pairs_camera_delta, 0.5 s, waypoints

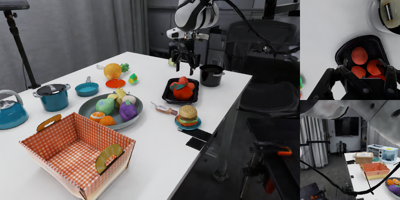R 167 -134 994, 2 86 51, 76 31 -57, 73. Camera 458, -3 -87 -49

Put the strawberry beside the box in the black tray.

position x=+15 y=-65 z=-75 rotation rx=-1.0 ry=-0.1 rz=+0.1 grip=+1
